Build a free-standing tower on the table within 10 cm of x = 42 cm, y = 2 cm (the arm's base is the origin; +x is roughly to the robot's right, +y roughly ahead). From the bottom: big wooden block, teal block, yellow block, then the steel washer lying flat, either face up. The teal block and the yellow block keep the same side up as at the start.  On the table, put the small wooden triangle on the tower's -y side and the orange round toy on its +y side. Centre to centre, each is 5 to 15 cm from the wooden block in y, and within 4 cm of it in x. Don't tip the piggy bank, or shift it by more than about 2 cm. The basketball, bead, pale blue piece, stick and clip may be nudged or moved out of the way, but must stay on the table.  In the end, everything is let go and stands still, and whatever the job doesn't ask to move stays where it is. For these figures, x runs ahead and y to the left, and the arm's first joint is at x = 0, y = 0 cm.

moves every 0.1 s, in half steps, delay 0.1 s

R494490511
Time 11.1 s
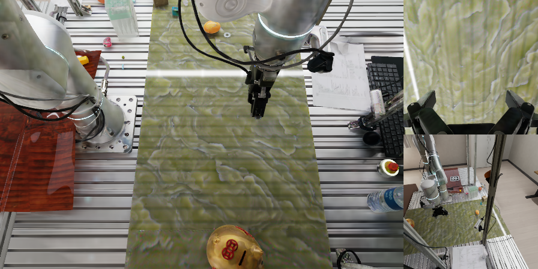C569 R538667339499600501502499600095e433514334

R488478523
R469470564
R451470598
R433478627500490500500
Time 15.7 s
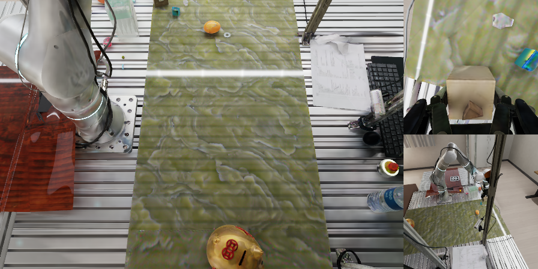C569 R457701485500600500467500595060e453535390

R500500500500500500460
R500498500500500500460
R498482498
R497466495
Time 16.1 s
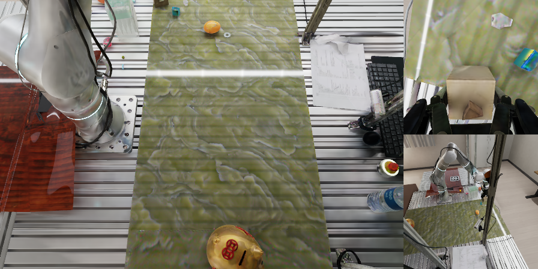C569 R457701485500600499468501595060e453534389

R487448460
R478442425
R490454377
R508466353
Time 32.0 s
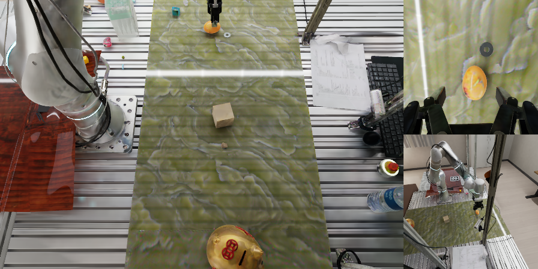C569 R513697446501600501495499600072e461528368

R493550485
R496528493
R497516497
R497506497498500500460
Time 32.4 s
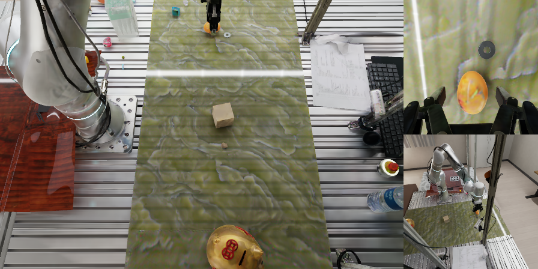C569 R513705445500600500496500600072e464531372

R497502497498500500460
R498500498500500500460
R500500498500500500460
R500500498500500500460
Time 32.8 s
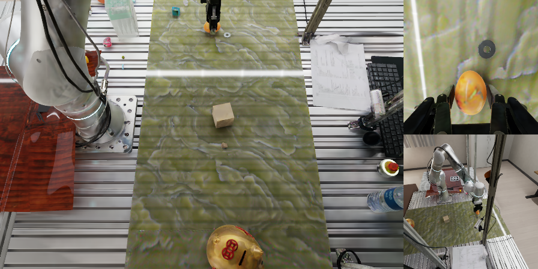C569 R512705445500600500496500600047e465532373

R499500496500500500460
R499500496500500500460
hold
hold
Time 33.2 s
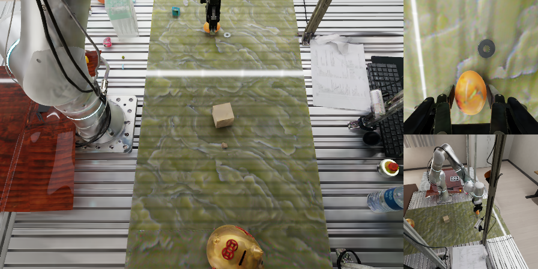C569 R512705444500600500496500600047e464531372

hold
R502486498
R501470496
R505456464
R505450436
R507462390500496500490
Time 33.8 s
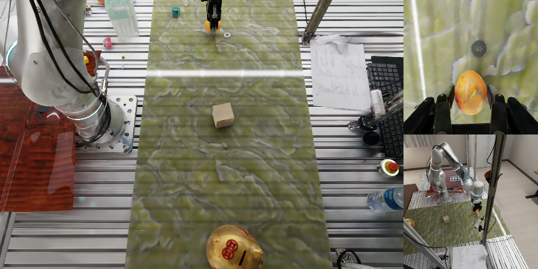C569 R513700440500600500495500600047e462528367

R510476365500492500490
R507488351498490502490
R505496348498490502490
R505500352500492500490
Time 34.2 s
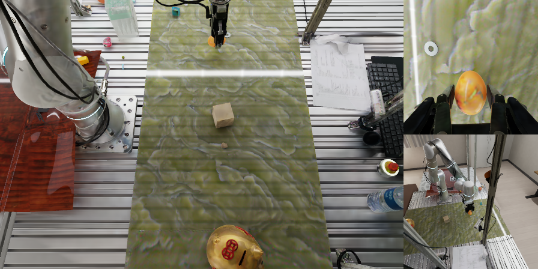C569 R516695415500600500487500599047e455522354

R505504350498492500490
R505512348498492502490
R509516349498494500490
R507528368
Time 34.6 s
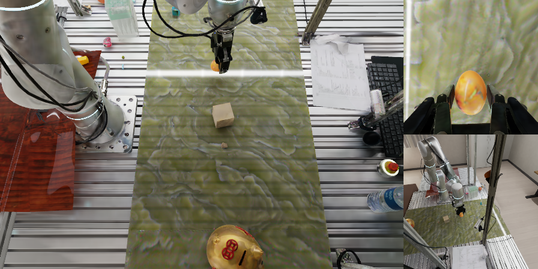C569 R519696388500600500478500597047e451519344

R501538389498502502490
R494542434
R493542467
R492530493
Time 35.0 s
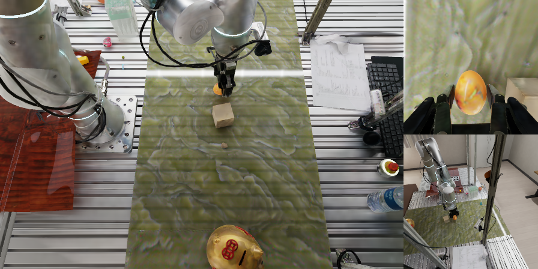C569 R521702370501600500478500598047e453520341

R491520498
R496510501
R498506500
R498504500
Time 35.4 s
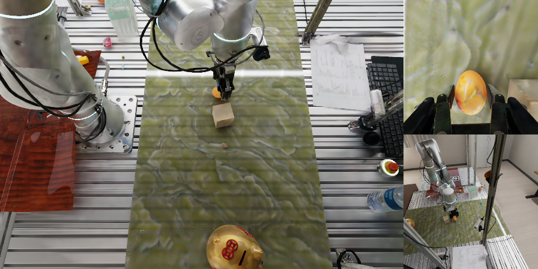C569 R520705370500600500478500598047e456521342

hold
hold
R498500502500500500520
R498500500500500500520
R500500500500500500520
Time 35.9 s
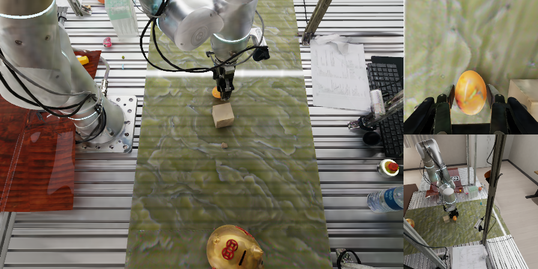C569 R520705370500600500478500598049e457521342

R500500500500500500515
hold
hold
hold
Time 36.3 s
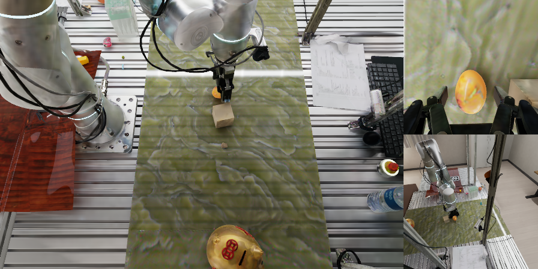C569 R519705370500600500478500598067e456521342

R500484500
R500468500
R506438507
R509418512
R498424547
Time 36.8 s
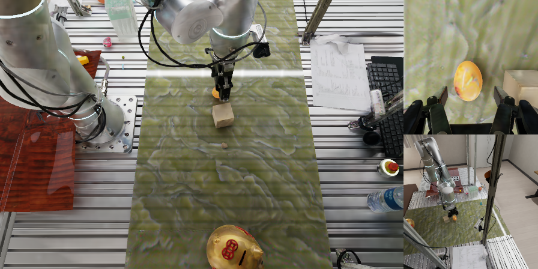C569 R517699368497600499479501598067e450518340

R484440579
R459462615502500498500
R446474632502504498500
R440482641502506498482
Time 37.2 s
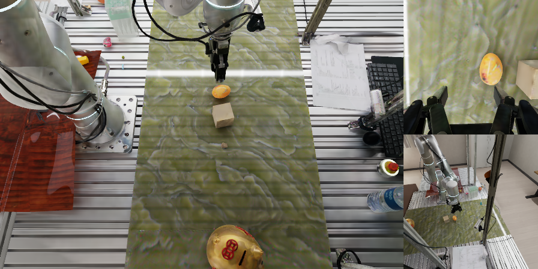C569 R513689383499600499484500599067e440515340

R436488640500510500482
R436492640500510500482
R436496644502510500500
R434498641502510500500
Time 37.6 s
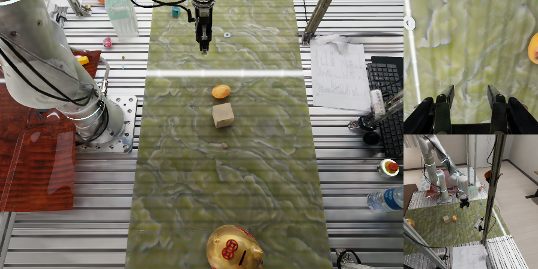C569 R502687409500600499495501600049e440515345

R433500639500510502500
R434504641500512502500
R436504644502512500500
R434510641502510500500
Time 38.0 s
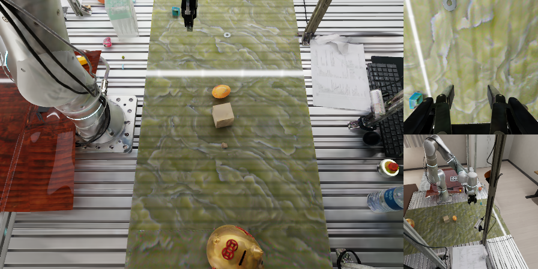C569 R490687435500600500508500600049e445518355

R435514636500510500500
R443526625
R450532619500502502500
R467536576
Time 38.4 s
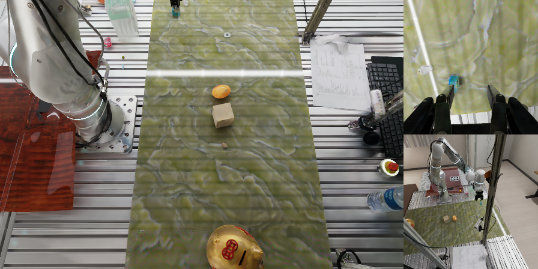C569 R478690459500600500515500599049e450523369

R484536542
R497524513
R500512502
hold
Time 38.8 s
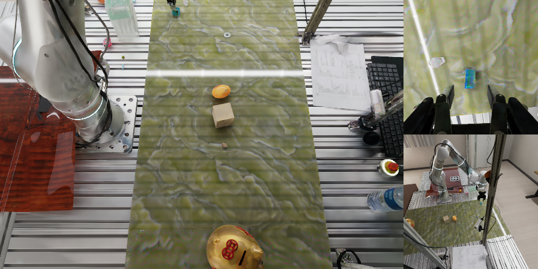C569 R474696467500600500515500599049e453527377

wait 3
R500516500500502500500
R500532500500506500500
R499546494
R498552490
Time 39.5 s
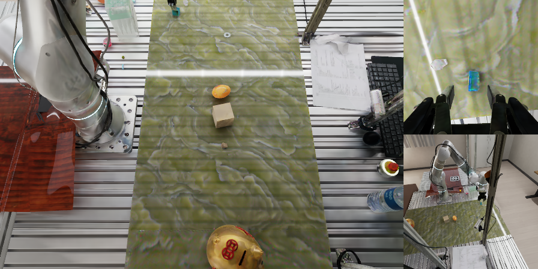C569 R475699469500600501517499598049e454529379

R498538490
R498524490
R499508496500500500460
R500502498500500500460
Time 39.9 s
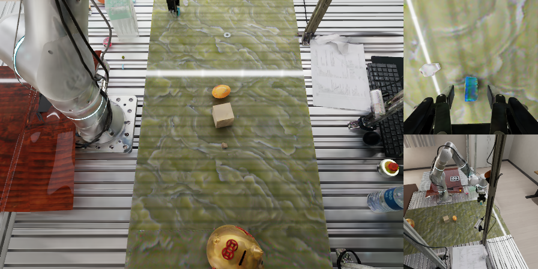C569 R475705468500600500518500598049e455531383

R499500496500500500460
R500500498500500500468
R500500498500500500480
R500500498500500500480
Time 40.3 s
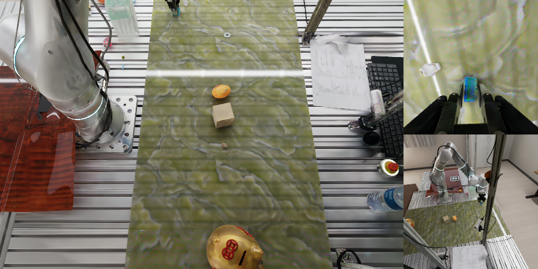C569 R475705468500600500518500598020e455531383

R500484498500500500480
R502466498
R510430481
R517402466
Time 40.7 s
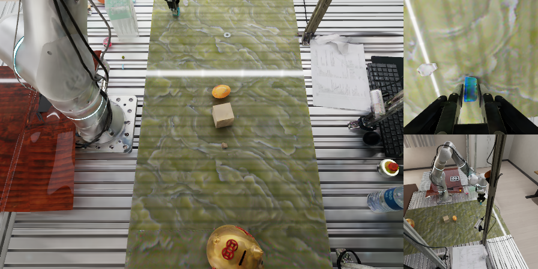C569 R475702465499600499518501598020e453529379

R532400430503496497490
R540414401503492497490
R546442372500490500490
R549458363500490500490
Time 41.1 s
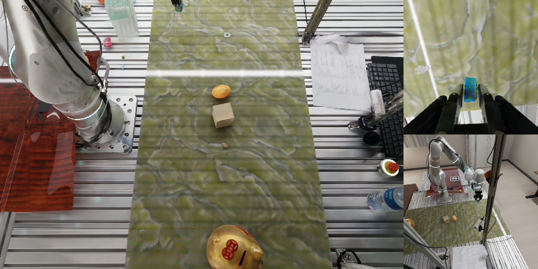C569 R481685450500600500512500599020e446520362

R550472361500490498490
R550478359500488498490
R549488357500488498490
R551490356500488498490
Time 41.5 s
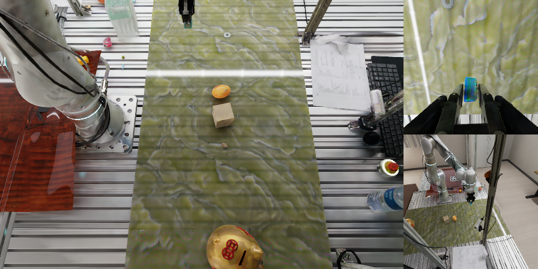C569 R491680424500600500501500600020e436514346

R551496354500490500490
R555498353500492500490
R555500353500492498490
R553500354500492498490
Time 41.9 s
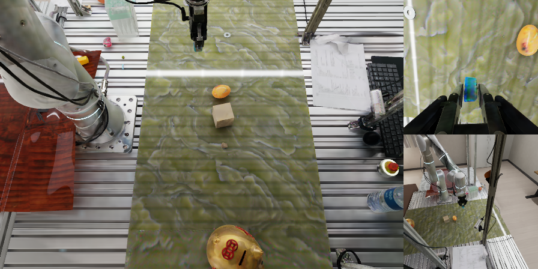C569 R500680397500600500488500599020e428513339

R552504352500492500490
R555506353500494500490
R555510353500498500490
R553512354500498500490
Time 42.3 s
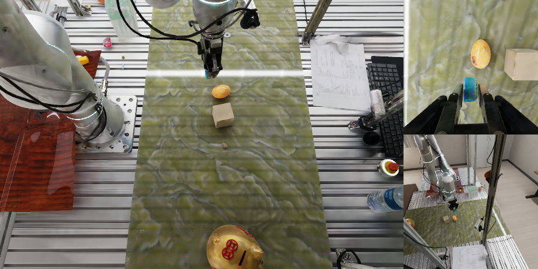C569 R510681370500600500478500597020e425512336

R546524370
R541532385
R522536430
R509536465
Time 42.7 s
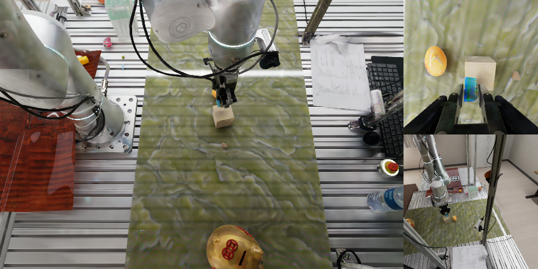C569 R519685347500600500477500597020e431513335

R500526492
R495518497
R498508498
hold
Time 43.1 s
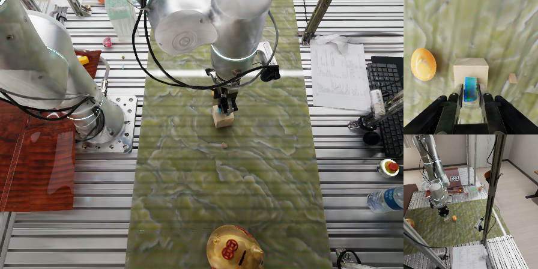C569 R519689345500600500478500597020e436514335

hold
hold
R502500500500500500520
R502500500500500500520
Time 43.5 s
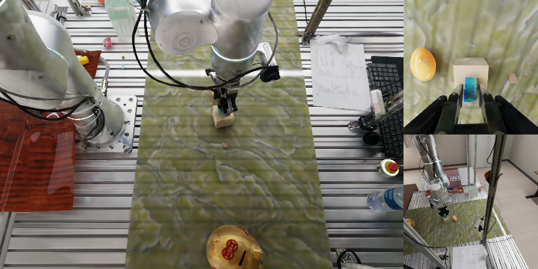C569 R519690345500600500478500597020e436514335

R502500500500500500520
R502500500500500500513
hold
hold
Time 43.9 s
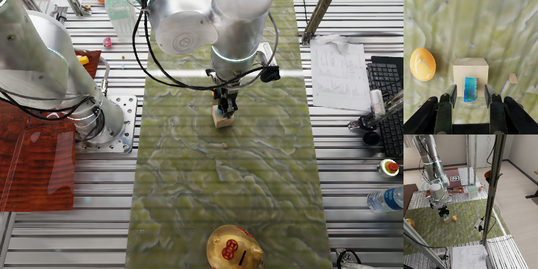C569 R519690345500600500478500597040e436514335

hold
R500482500
R500464500
R490448510
R478440521
R431452541
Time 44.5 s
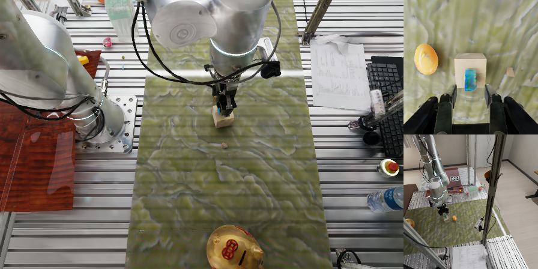C569 R517684345498600500479500598040e428513334

R395464555498496500500
R364478563497492507507
R363484566498492509507
R365488565496492509508
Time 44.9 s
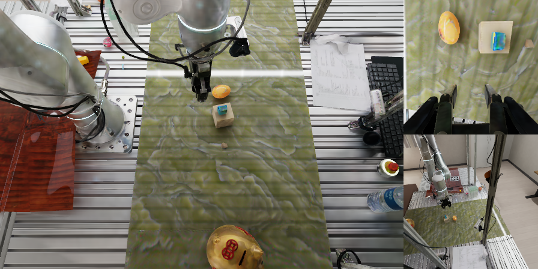C569 R496678354495600500479499598043e407512332

R364490563494490511500
R366492563495488513500
R370492564495488513500e423522486
R370494564494490511500e432522486
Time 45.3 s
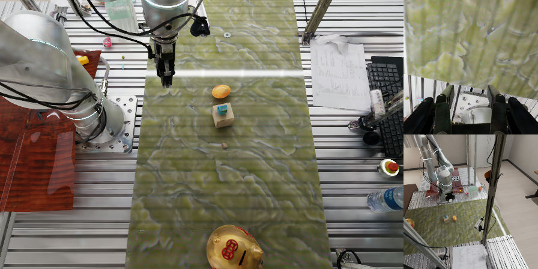C569 R468676366484599497477499597048e390516328

R373496566494490511500
R371498566496488511500
R369500565497488513500
R368502563495488513500
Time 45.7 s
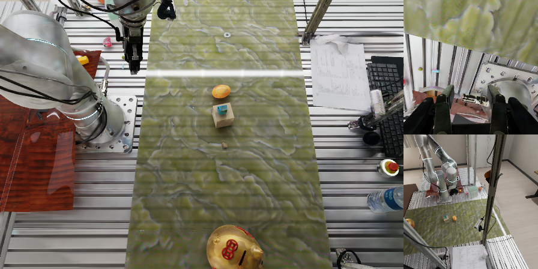C569 R442676379474596494475500597048e382518325

R366506563495488513500
R362512562495488515500e537486502
R359518558495488515500e563478515
R359528558495490513500
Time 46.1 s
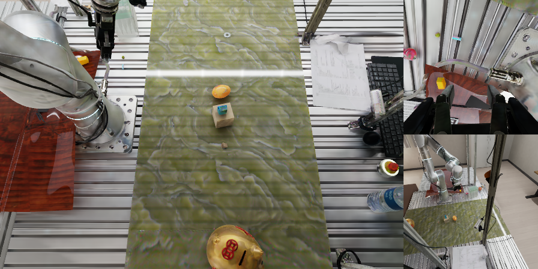C569 R416678391465593490472500596048e388517323

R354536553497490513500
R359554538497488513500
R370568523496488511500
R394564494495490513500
